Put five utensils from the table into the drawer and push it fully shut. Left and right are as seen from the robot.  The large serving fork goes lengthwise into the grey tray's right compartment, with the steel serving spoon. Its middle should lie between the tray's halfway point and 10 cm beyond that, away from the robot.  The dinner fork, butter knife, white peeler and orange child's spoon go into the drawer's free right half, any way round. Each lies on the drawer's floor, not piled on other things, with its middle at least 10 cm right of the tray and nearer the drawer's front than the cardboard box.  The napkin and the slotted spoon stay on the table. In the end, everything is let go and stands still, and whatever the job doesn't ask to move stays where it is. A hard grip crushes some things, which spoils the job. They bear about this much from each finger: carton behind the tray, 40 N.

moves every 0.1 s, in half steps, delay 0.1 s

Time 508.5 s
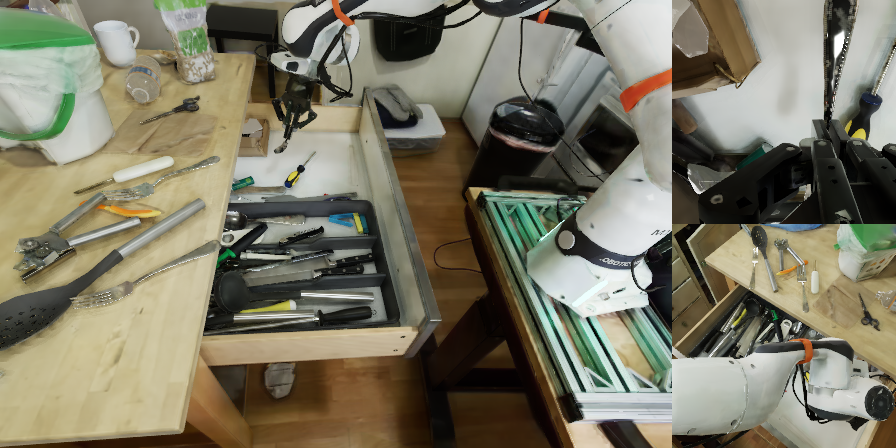C549 R476640448475593474595519477004e572525395

R462568514495502512496
R462546514497502511496
R462538514497502513496
R464530513497502511496
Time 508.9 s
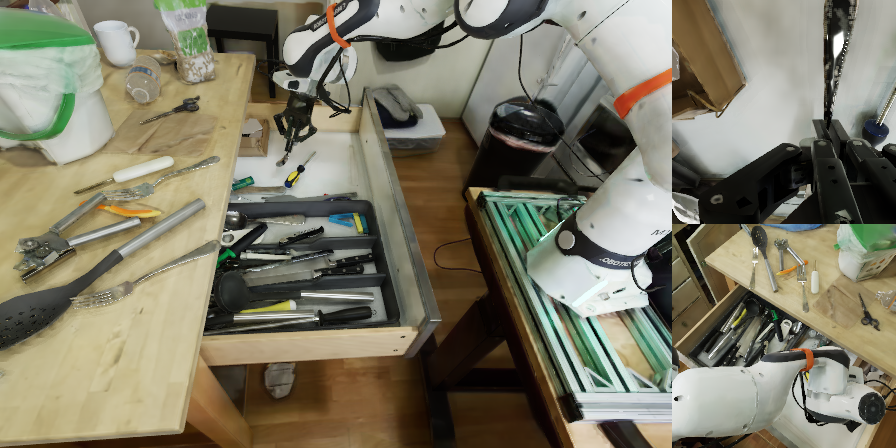C549 R476651449474593474595519477004e571533396

R466526511497502511496
R466524511497500511496
R466522511497500511496
R468516510497502511496
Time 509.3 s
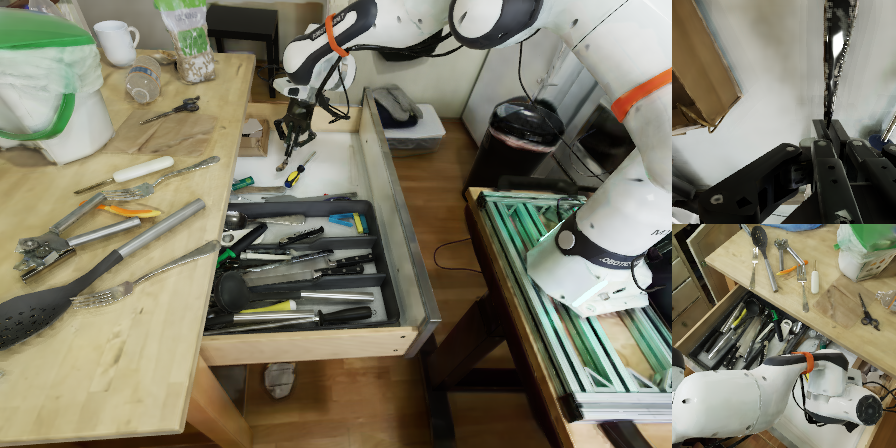C549 R475655449474593473595520477004e570536397

R468516510497502511496
R469514508496502509496
R469516508496502509496
R469514508496502509496
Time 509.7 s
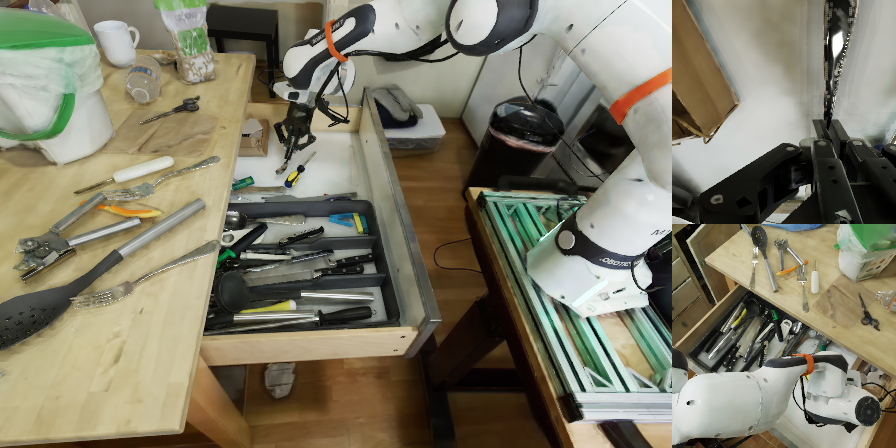C549 R475658449474593473595520477004e570539397

R469510508496502509496
R471504508496502509496
R471500508496500509496
R471498508496500509496
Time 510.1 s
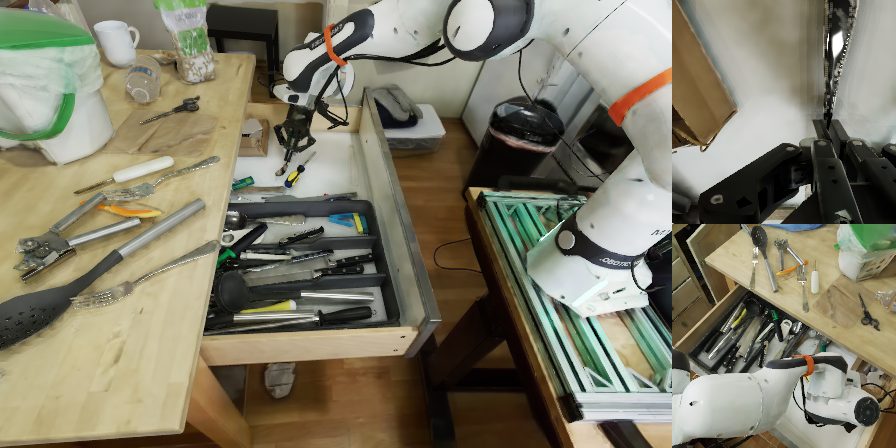C549 R475660449474593473595520476004e570541397

R473498507496500509496
R475496507496502509497
R482492509498502507496
R488492509
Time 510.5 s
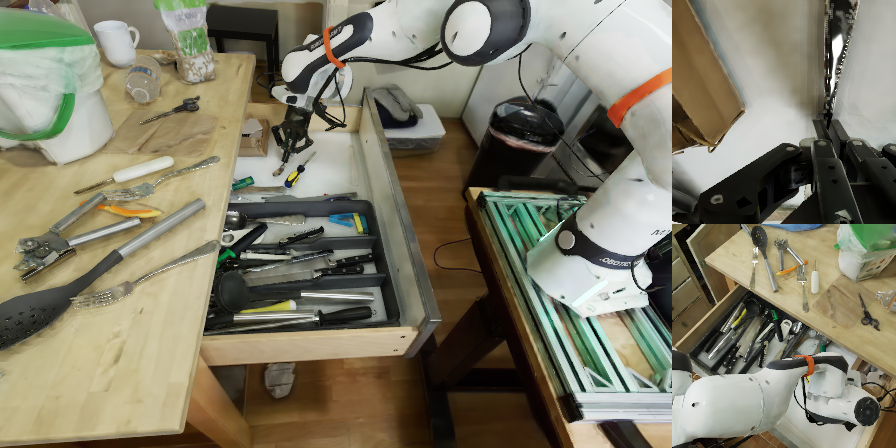C549 R472660449471592473594522476004e570543397

R494492508
R497492505
R499492502
R500494500
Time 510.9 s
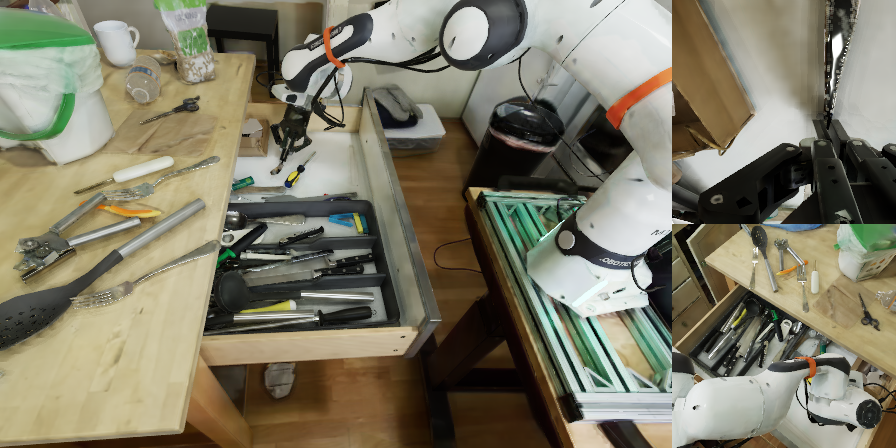C549 R471660450470591472594524476004e570545397

R501494498
R501496498
R503498497
R503498497
R503498497
R503498497
R503498497
R503498497
R503498497
R503498497
R503498497500500500519
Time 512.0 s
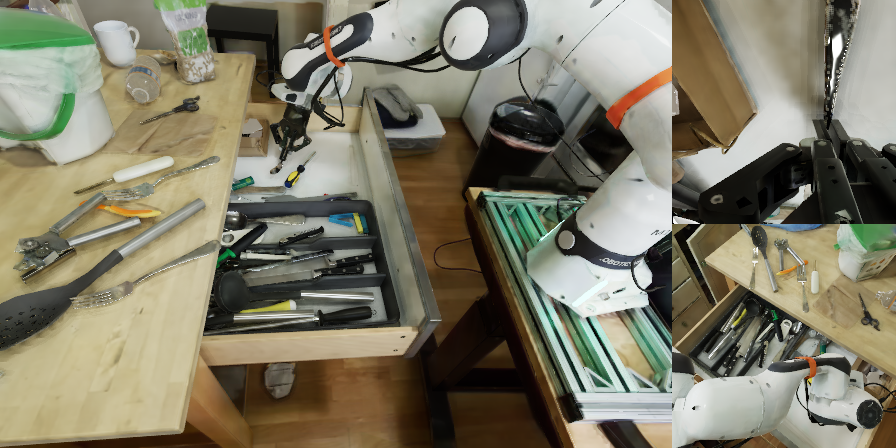C549 R471660450469591472594524476004e570545397

R502496499500500500519
R502496499500500500517
R501498502500500500509
hold
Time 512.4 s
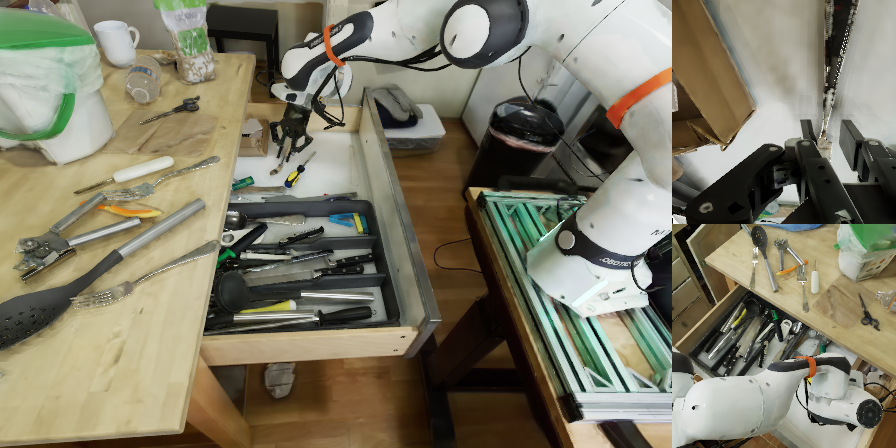C549 R471659450470591472594524476022e570544397

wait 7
R500468500
R499434498
R496394493499504498500
R498362484498508494500
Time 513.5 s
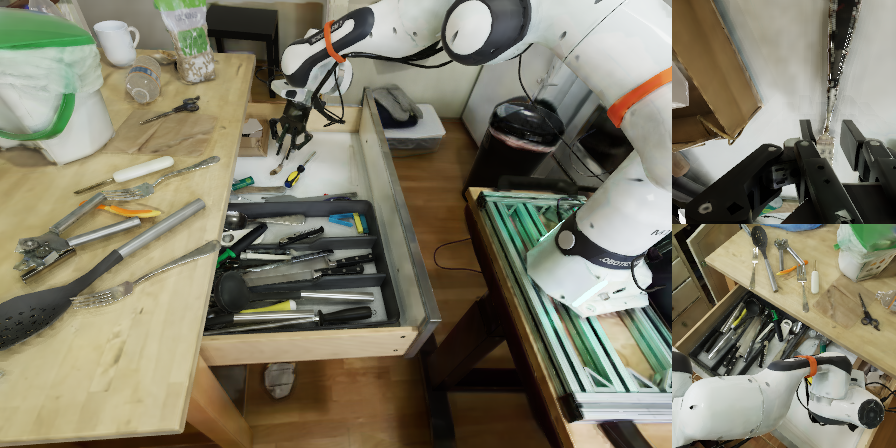C549 R471656451469591473594525476023e570541397

R496350470498514492508
R497348457499518488508
R493358440498520486510
R490368430498522486505
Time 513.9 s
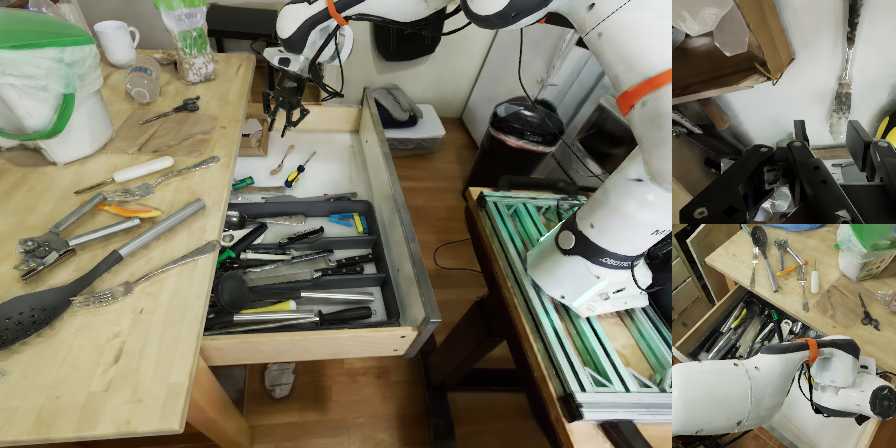C549 R467634449468591474593524471031e571527394

R485382419500522485509
R481392412500522485505
R475404403500522485507
R470412398500522485500
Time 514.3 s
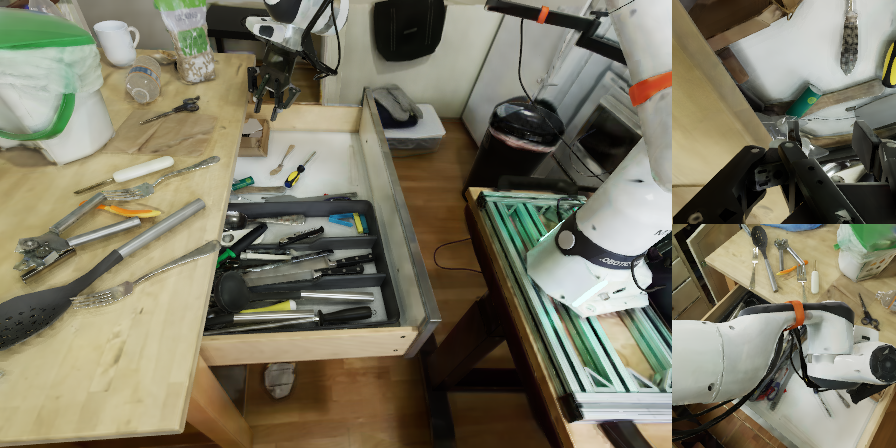C549 R462615437470592476590519462040e571513386

R469430405501520487500
R472444414503518487500
R477458426503518489500
R476466430505516488500
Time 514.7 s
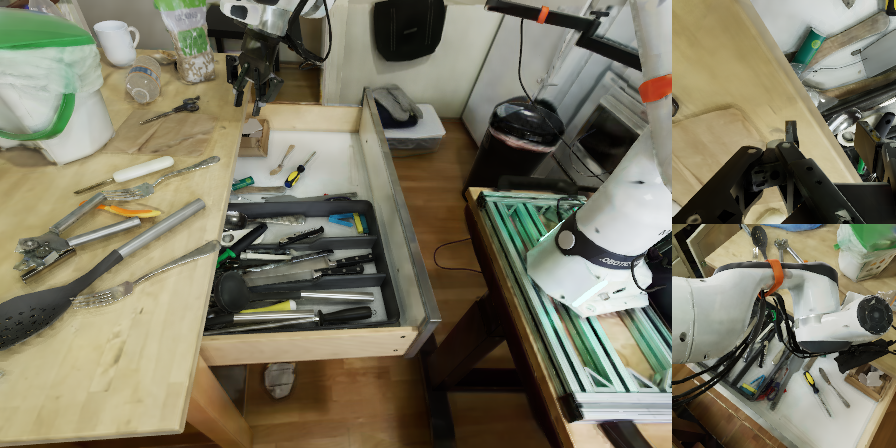C549 R455604422471593476588515454043e570505378

R474470430505516488500
R470472431505516488500
R467472430506516490500
R467472428506516490500
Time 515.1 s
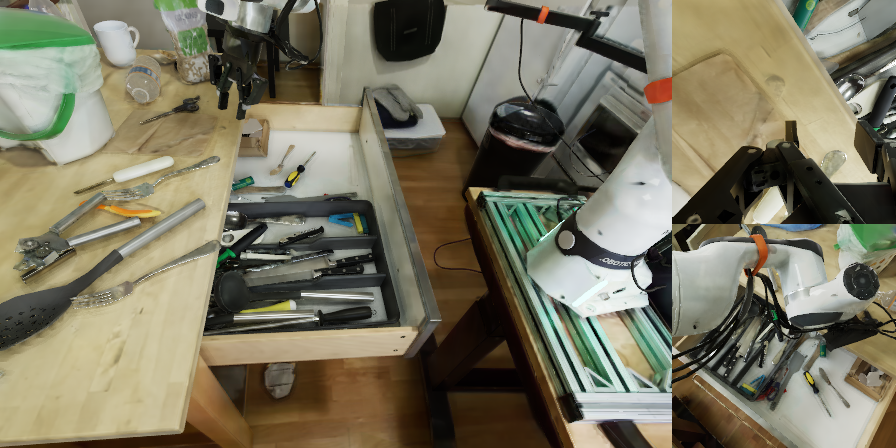C549 R449600409473594478585512448043e569502372

R465472430506516490500
R463470431506516490500
R462470431506516490500
R458470434506516490500
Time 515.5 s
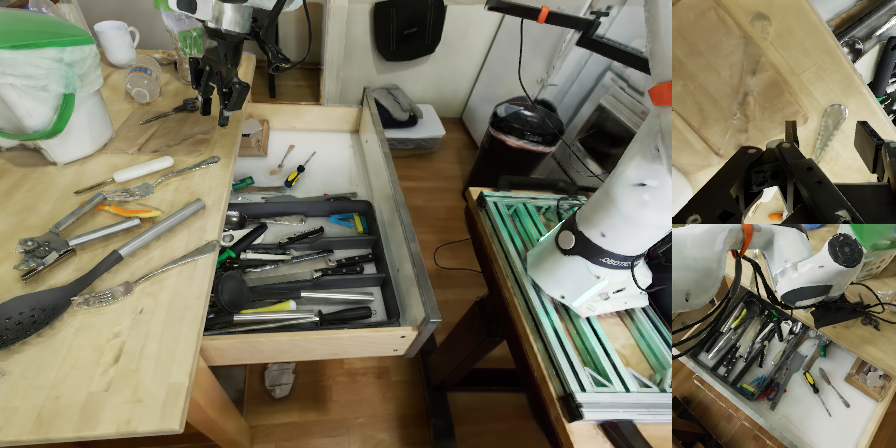C549 R444596396475594479582509443043e567501366

R454472433506516490500
R449476433506516492500
R446480435506516492500
R440494437506516492500
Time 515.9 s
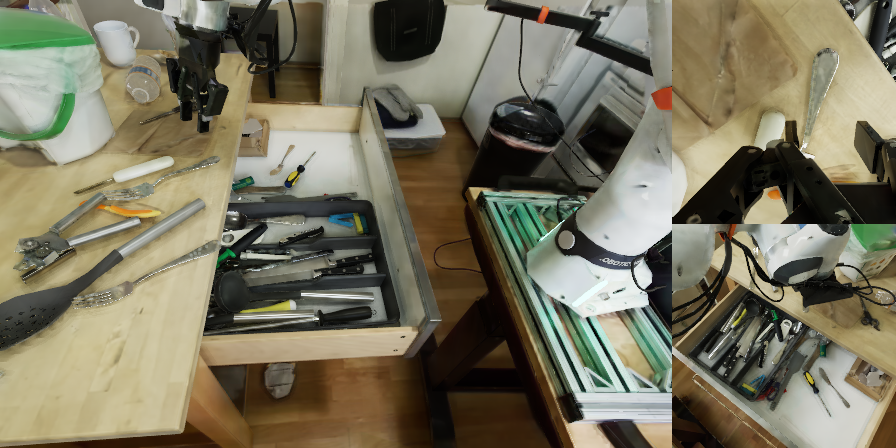C549 R439592384477595480578506438043e565501361

R437506442506514492500
R436516453507514494500
R441520466507512494500
R447526481507510496500
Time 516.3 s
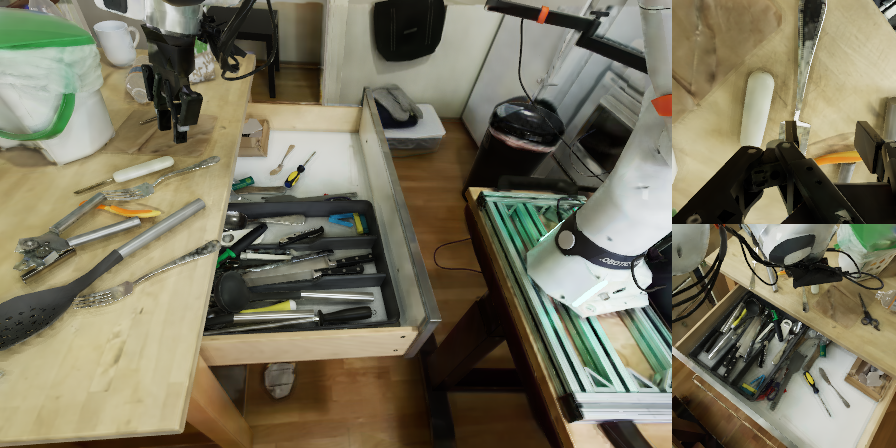C549 R433591372479596481575503434043e561504357

R454528491507510496500
R459528500508508498500
R463526501508508498500
R466524503508508498500
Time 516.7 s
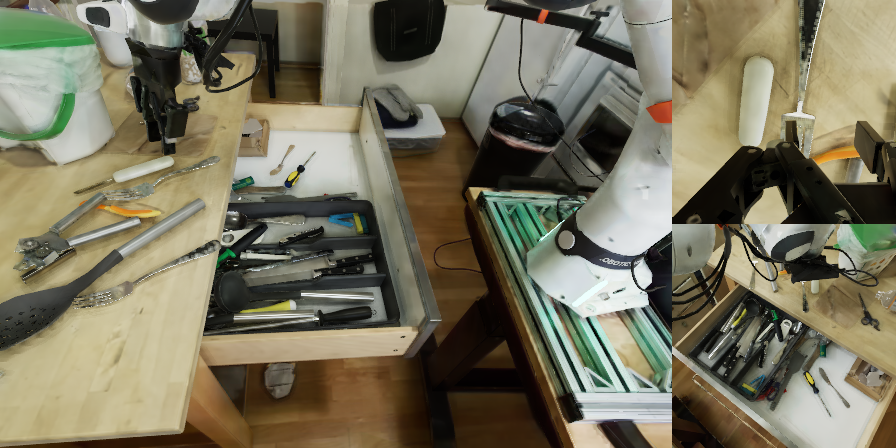C549 R429594369480596481573502432043e558509355

R469520502508506498500
R469520500508506498500
R471518499508506498500
R473516501508506498500
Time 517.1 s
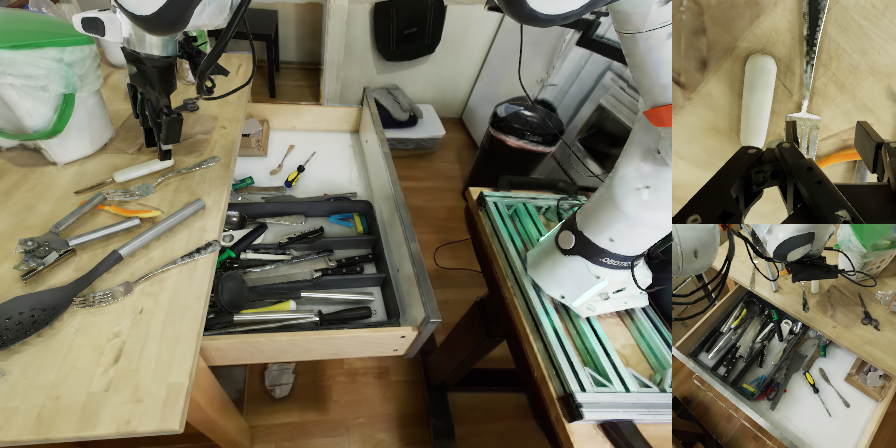C549 R427597368480596481572502431043e556513355

R476512504508506498500
R479510506508504498500
R481506507508504498500
R484506508508504500500
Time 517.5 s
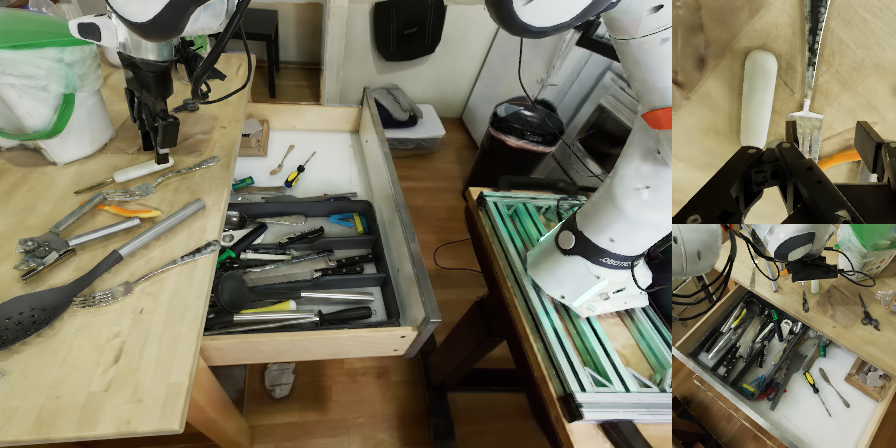C549 R426598367481596482572501430043e554515355

R484506508508504500500
R486506508508504500500
R485504504506504500500
R488502501
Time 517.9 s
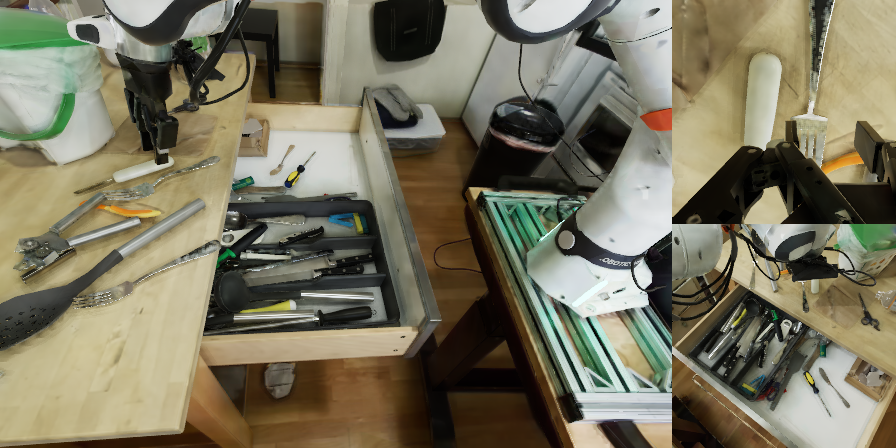C549 R425599368481597484571502430043e554516355

R490498503
R497496503
R499496504
R502498501
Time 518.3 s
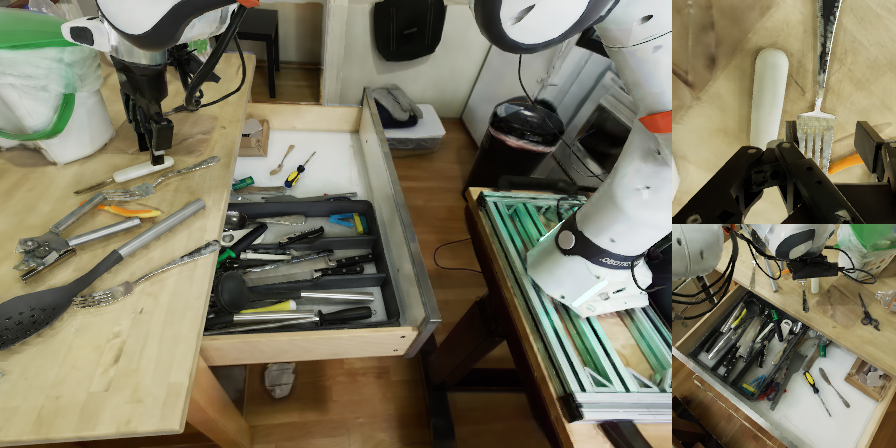C549 R423599368480597486570504429043e553518354

hold
hold
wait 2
R507522502499498498480
R510538506500498500480
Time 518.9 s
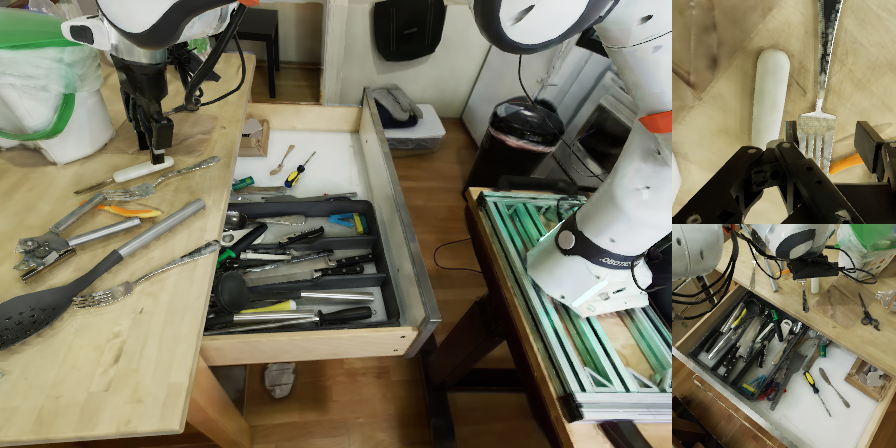C549 R424599369480597486570504429042e553518354

R510544506500498500483
R506546507501498502492
R502540506
R499534504
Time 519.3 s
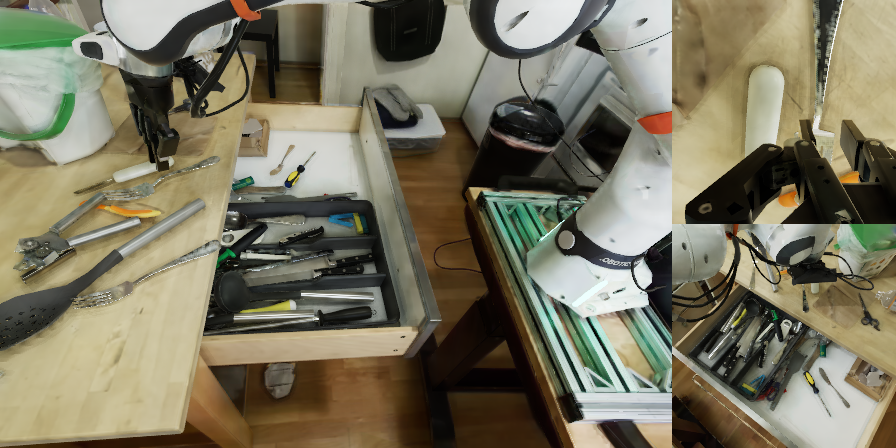C549 R425605369482597485570502428023e552519354

R499526502
R497522503
R496520501499496504500
R496520501499496504500
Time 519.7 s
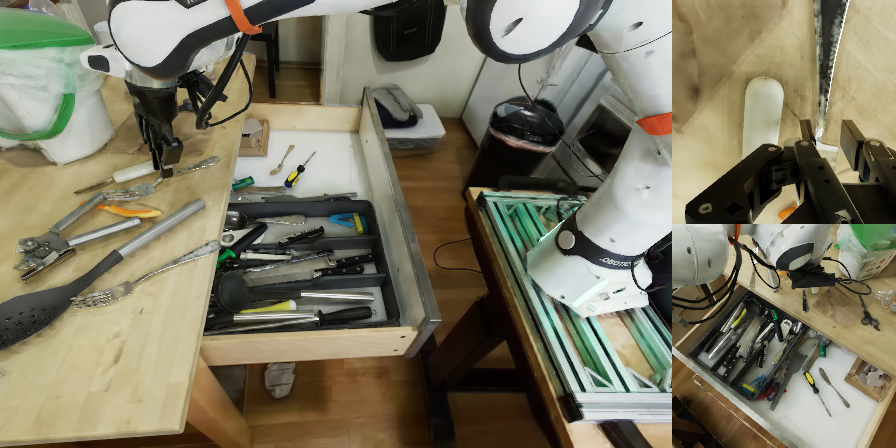C549 R425609369483597486569502428023e552521355

R494518502500496506500
R494518502500496506500
R494516502500496506500
R496512501500496506500
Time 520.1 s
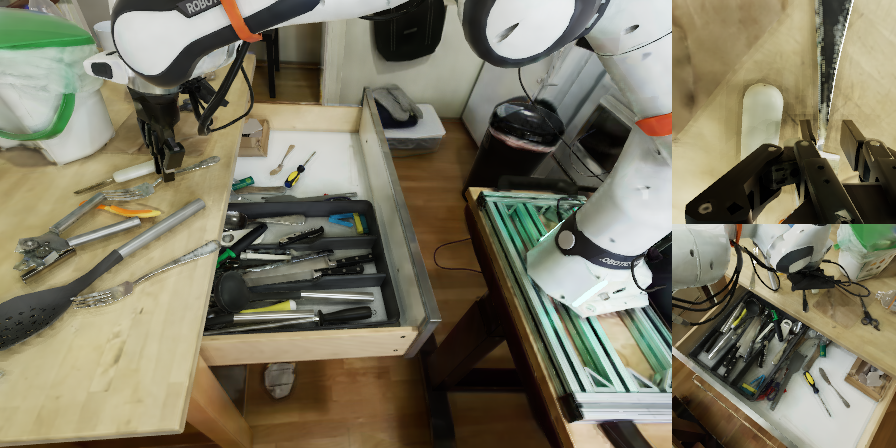C549 R426611369483597486569502428023e552522355

R496508501500496506500
R496504501500496506500
R496502499499496504500
R496502499499496504500
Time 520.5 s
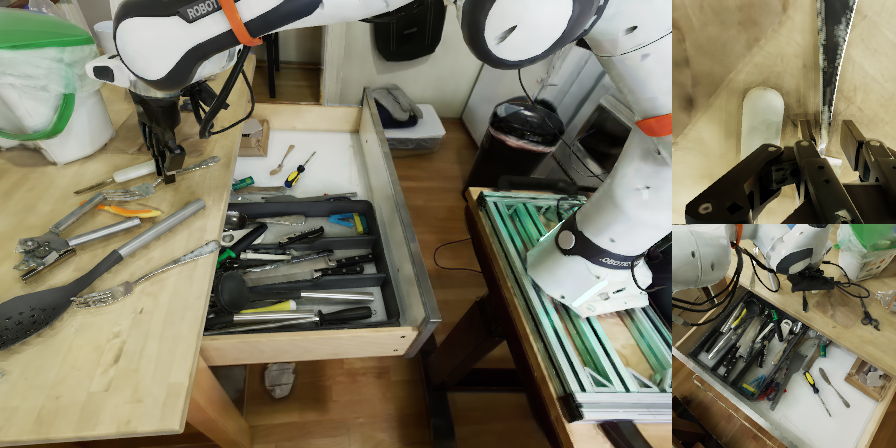C549 R425612369482597486569502428023e551522355

hold
hold
hold
R501498496
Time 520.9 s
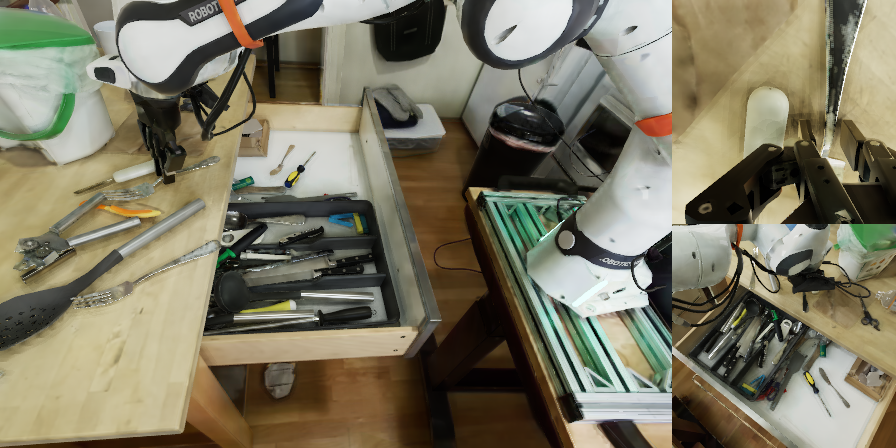C549 R425613370481597486570504429023e552522355

R501496496
R501496498
R501496498
R502496499
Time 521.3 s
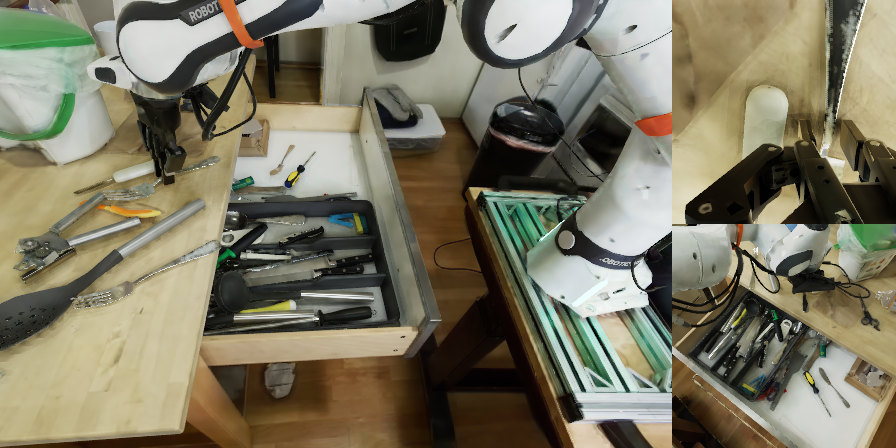C549 R425613369481597485571503429023e552522355

R502496499
R502496499500500500477
R502496499500500500477
R502496499500500500480
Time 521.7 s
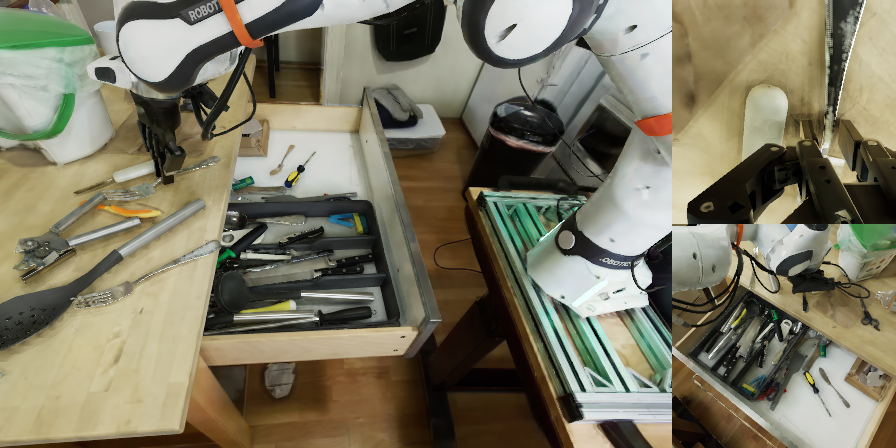C549 R425613369481597485570503429016e552522355

R502498499500500500489
R502500499500500500493
R502500499500500500493
R500500500500500500493
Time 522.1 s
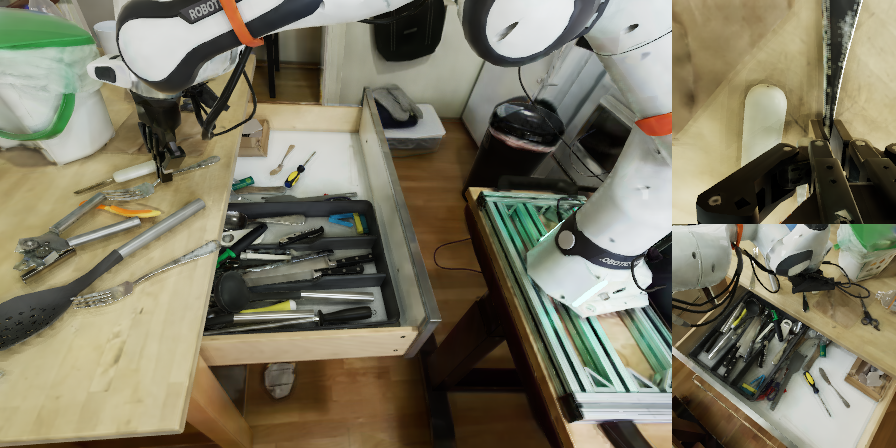C549 R425612369481597485570503429007e552522355

R500500500
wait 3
R509498510
R518498520
R520478520
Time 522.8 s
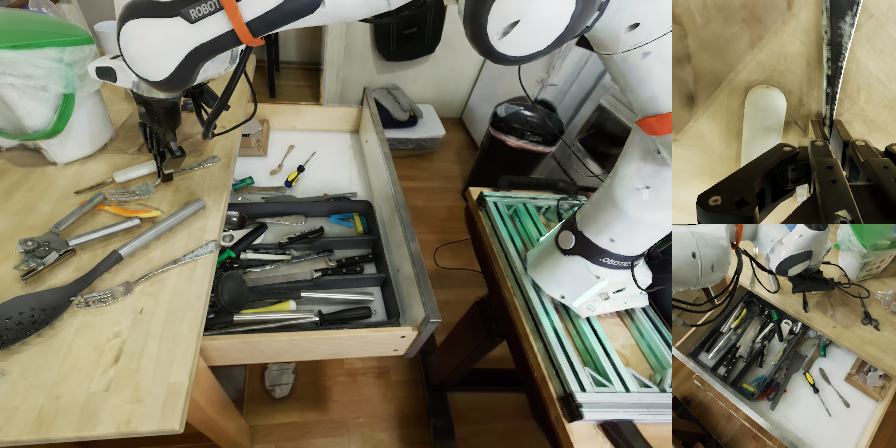C549 R425612370481597485571503429007e552521355

R519458516
R523428510500506500493
R531408507498510501493
R565404510498520499493
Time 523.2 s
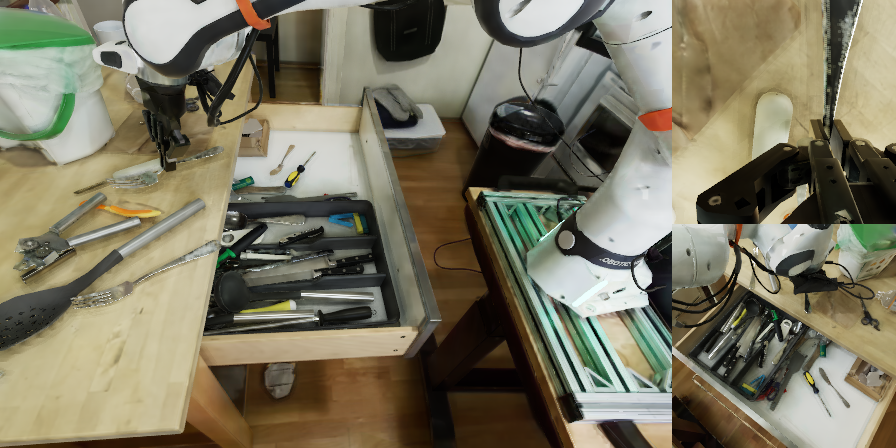C549 R427607373479597485570504429007e555515356

R598410518497528497493
R617440521497532497493
R625468521498532499493
R625488519498530499493
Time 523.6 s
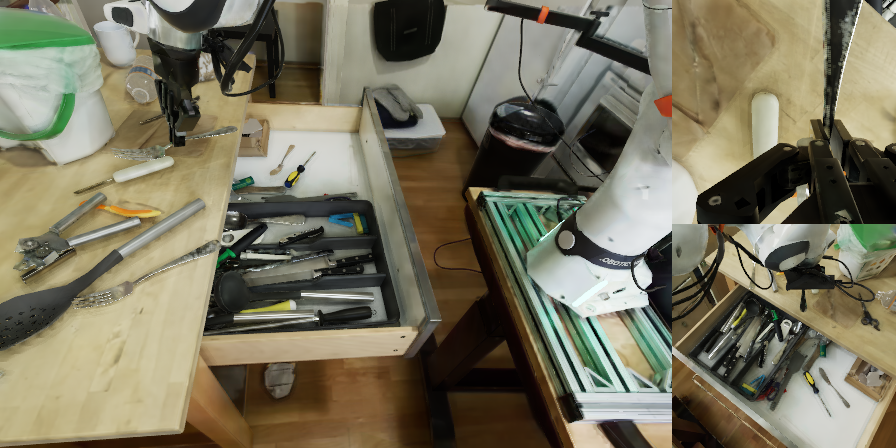C549 R436594375477596486562504422007e563501355

R622504518498530499493
R618508517499530498493
R612506516500528500493
R605508516498528501493
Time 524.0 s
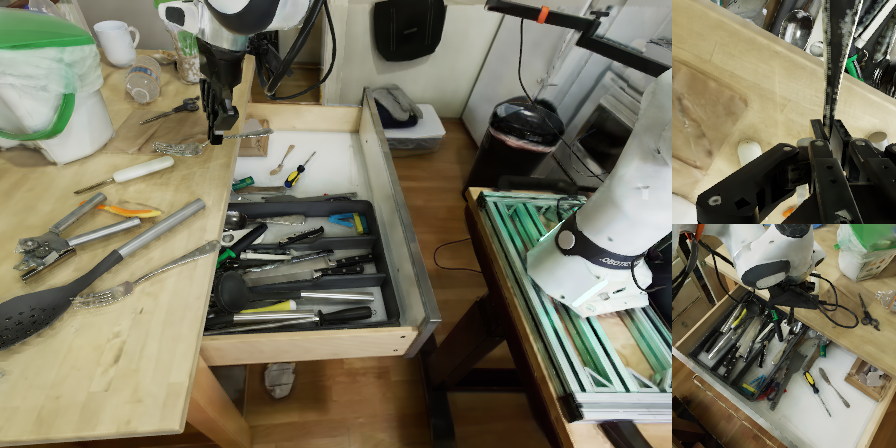C549 R453595378475596488552502415007e574489354

R602510517498528501493
R598512518499528502493
R590524520499528502493
R583534518499530502493
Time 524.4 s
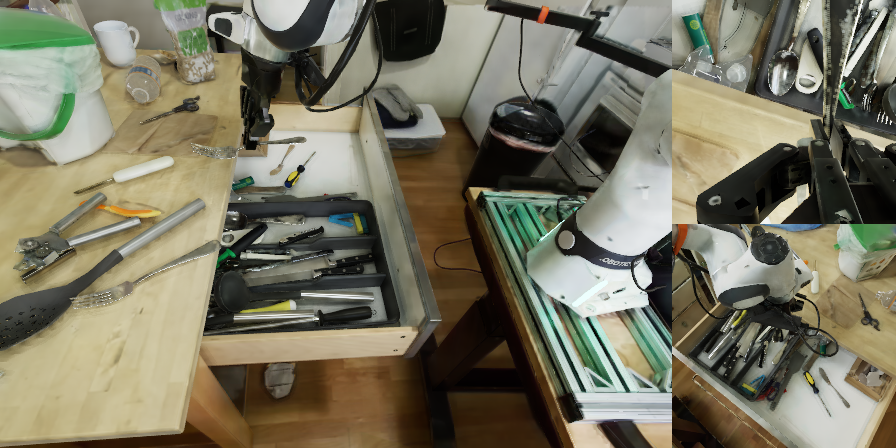C549 R468599381474596490542502409007e583482352

R577540517499528502493
R560552517499528502493
R545562515497528503493
R531566515497528503493
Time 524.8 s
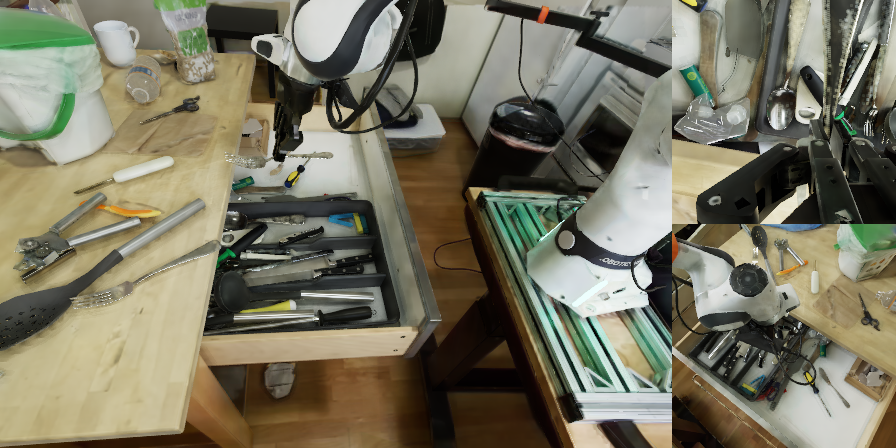C549 R481607383472596492530501405007e587479352

R509576512499524502493
R490586511499520502493
R475592508499518502493
R461598508499512502493
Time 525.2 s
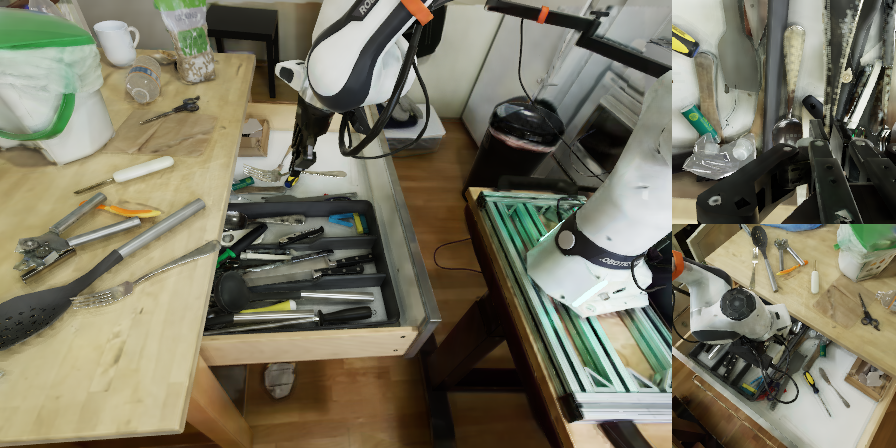C549 R487618384471595494519500402007e584481353

R451600509499506502493
R441598511
R429598512
R425596513
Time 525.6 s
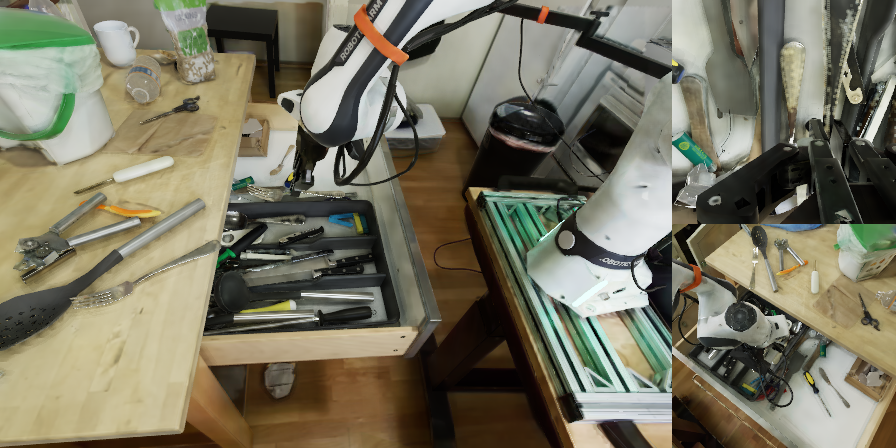C549 R486632383471596495516500401007e576488356

R424588511
R432568509
R438558510
R442548509
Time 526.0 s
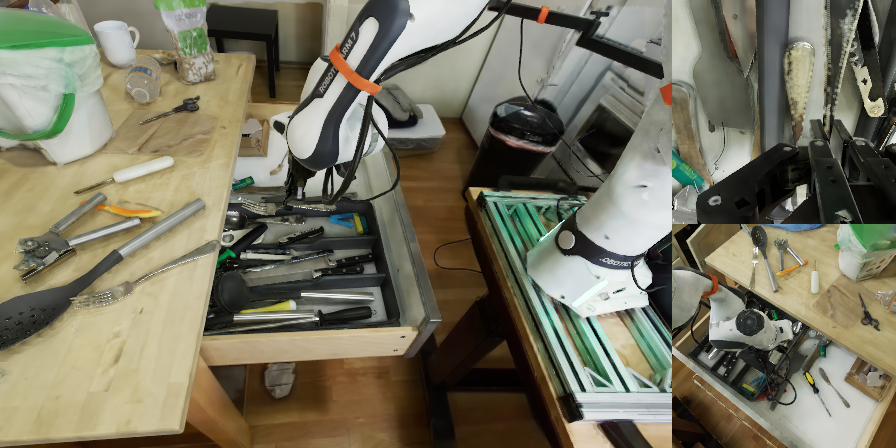C549 R482643383472596495516500401007e568496359

R444542508
R449538509
R451534509
R454528508
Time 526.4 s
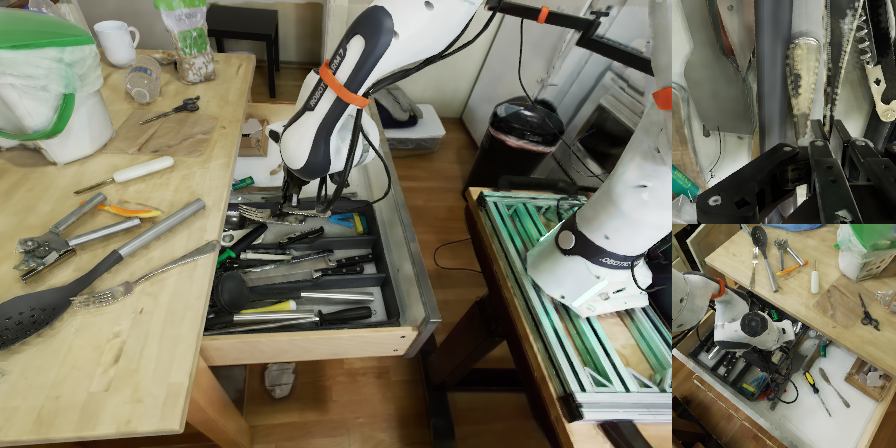C549 R479648383471596495516500401007e565501360

R456528507
R458528507
R458528507
R459528509
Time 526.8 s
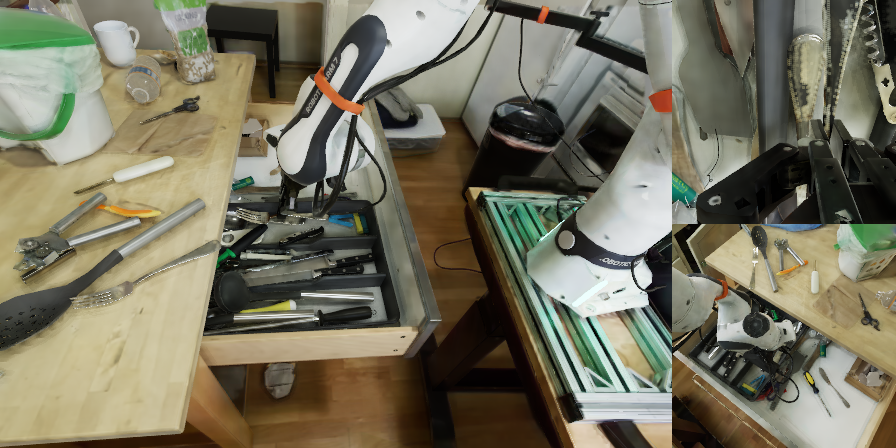C549 R478651383471596495515500401007e563503361

R461522508
R463518508
R465514507
R467512507
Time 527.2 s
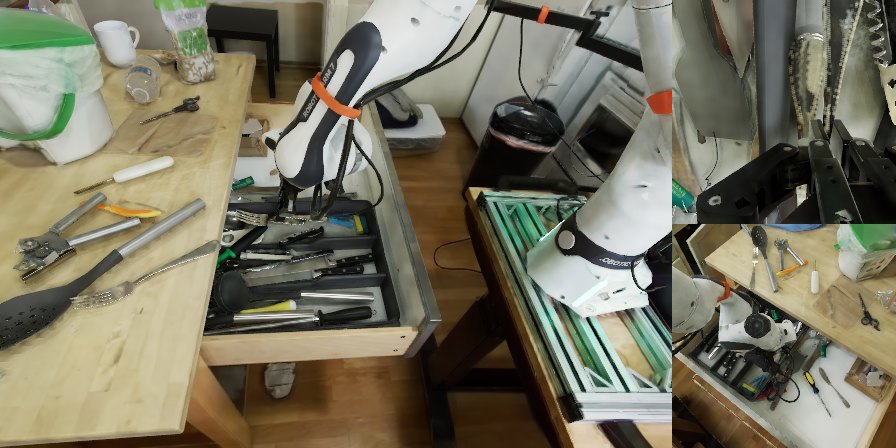C549 R477652383471596495515500401007e562505361

R467510507
R471510508
R479508506
R486504504
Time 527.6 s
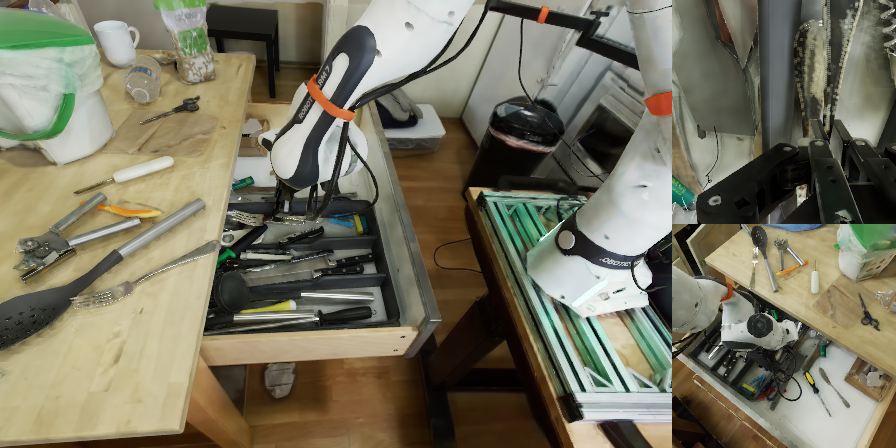C549 R474653384470595495515500401007e561507362

R494500502
hold
R501496498
R503496497
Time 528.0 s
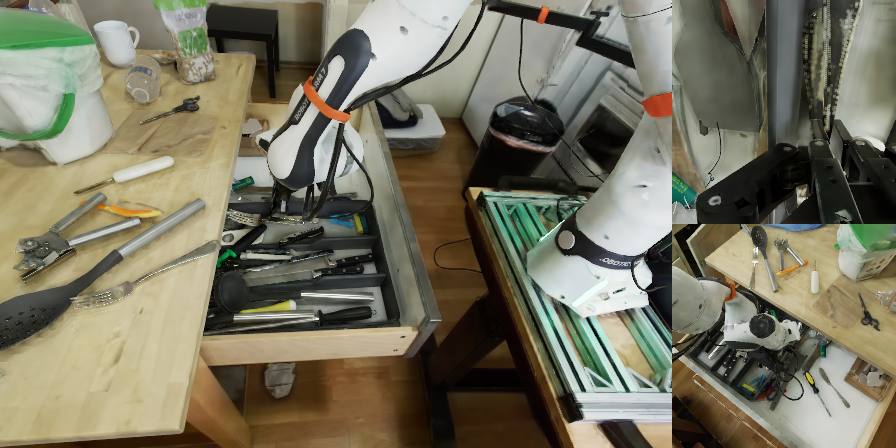C549 R473654384469595495515500401007e560508362

R503496497
R506496498
R506496498
R506496498
R506496498
R506496498
R506496498500500500517
R506496498500500500517
R504496499500500500517
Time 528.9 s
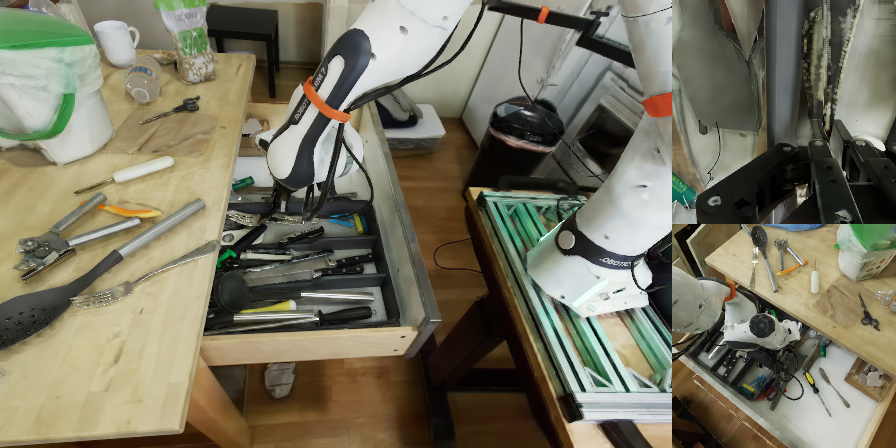C549 R473654384469595495515500401012e560508362

R504496499500500500508
R504498499
hold
hold
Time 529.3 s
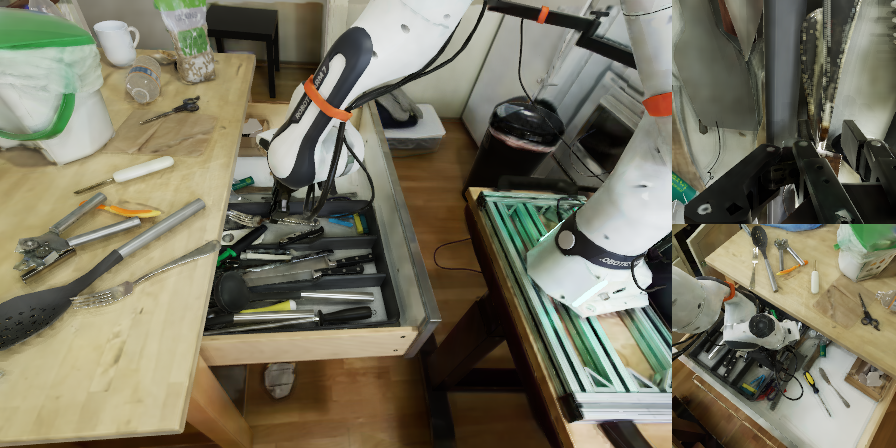C549 R473654384469595495515500401024e561508362

hold
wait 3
R498470501
R498440501
R497402495
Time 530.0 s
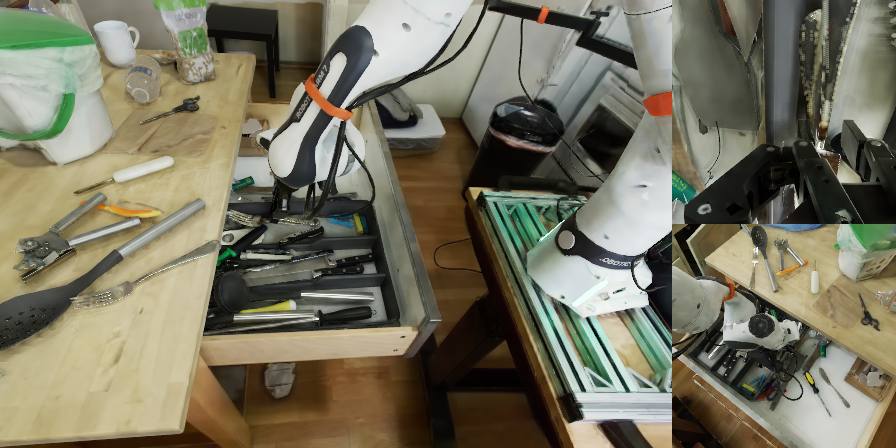C549 R473652384469595495515500401024e561506362

R500378485
R501364473500498494500
R501362463500496492500
R500368451503490489508
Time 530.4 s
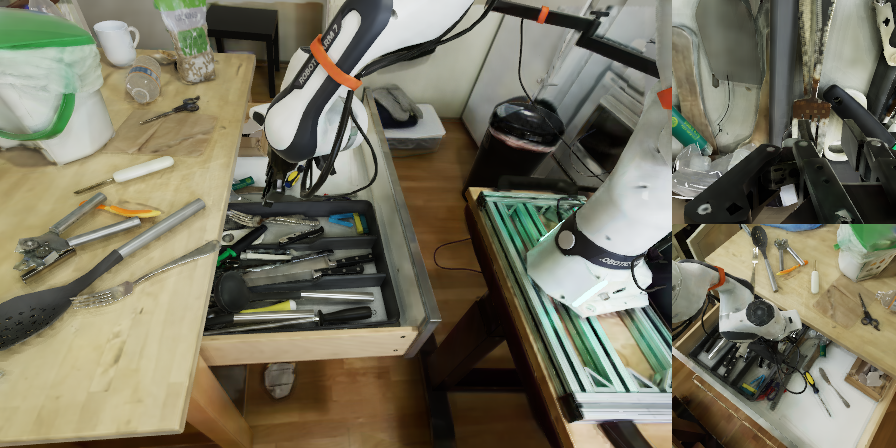C549 R470636383467594495517500401024e567497357

R498378443505486486508
R491390434504484484511
R486400429506482484505
R478410423507482486508
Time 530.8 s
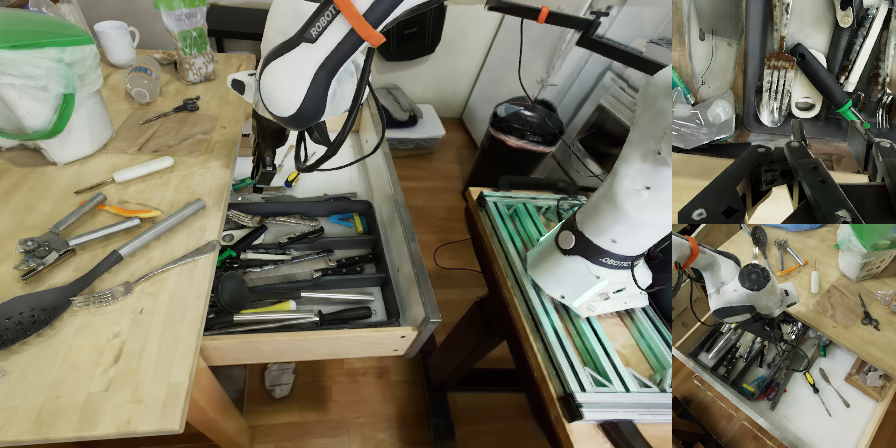C549 R468617373472596493527500404036e575487349

R469418419507482486505
R463434421507484488500
R461446428507486488500
R464460441507490488500
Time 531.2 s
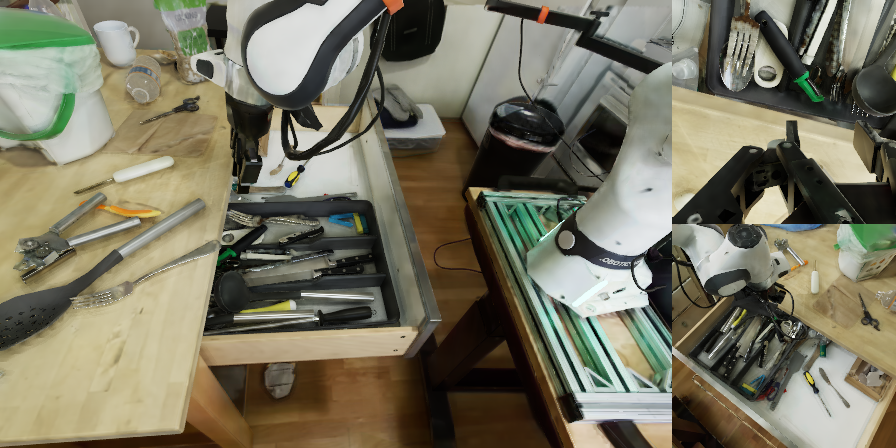C549 R464604359477597491538500407042e579483344

R463468444509490487500
R460472442510490489500
R459476445510492489500
R453482440510490489500
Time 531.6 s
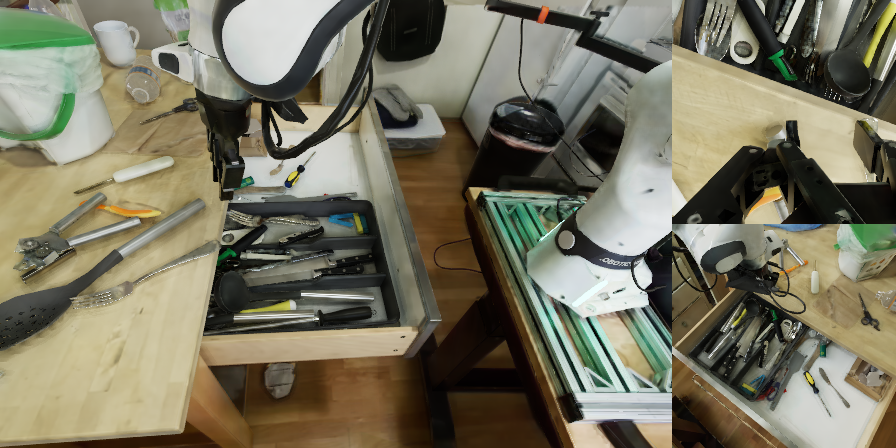C549 R460597347481598490545500411042e579483341

R450484434510490489500
R449488439510490489500
R444492436510490489500
R441496433510490489500
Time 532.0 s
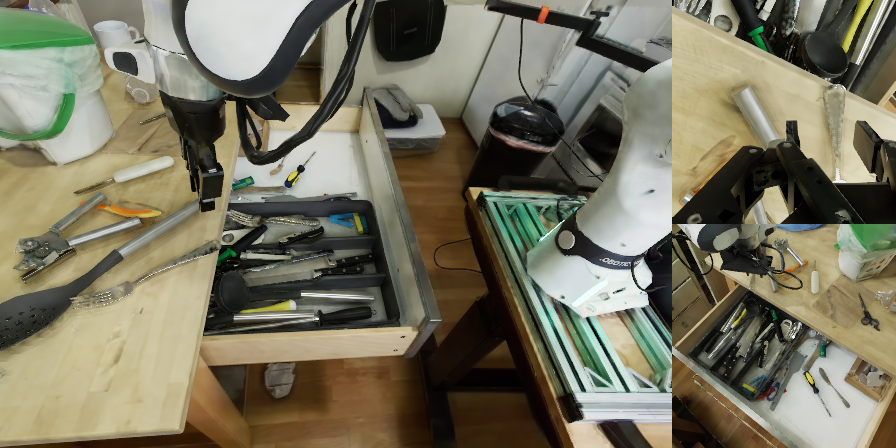C549 R456592336485598490552499415042e577485337

R441498439510492491500
R436508438512492491500
R438518444512492491500
R439522450510494491500
